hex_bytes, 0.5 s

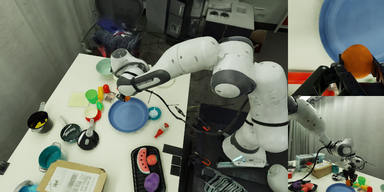R -109 852 604, 0 100 3, -42 2 -91, 44. Camera 975, 0 81 58, 100 0 0

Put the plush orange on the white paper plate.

93749774780180FAECF3A
